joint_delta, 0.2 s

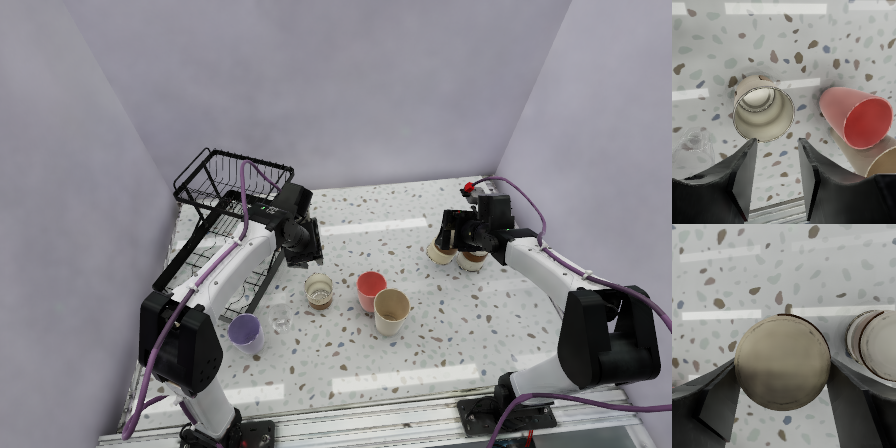R joints -1 86 56 -13 -8 8, 397 -276 138, 72 14 -68, 0 -98 -20, 67. L joints -28 101 91 -53 2 -31, 345 94 178, 38 -24 -89, -1 -97 26, 34. Camera -108 56 873, 63 -3 -78, -9 -100 -3

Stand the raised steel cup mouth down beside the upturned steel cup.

R518517490531575446460 L486515497451407519499
